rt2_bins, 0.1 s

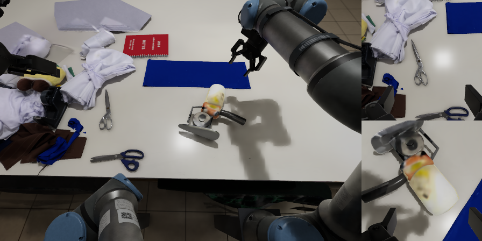R 617 -239 215, -30 42 -86, 82 58 -1, 88. L 375 362 444, 51 2 -86, -1 -100 -3, 87. Camera 68 -7 765, 47 2 -88, 2 -100 -1

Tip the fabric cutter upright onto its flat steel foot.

0 138 133 118 129 128 152 0 128 128 128 128 128 128 1
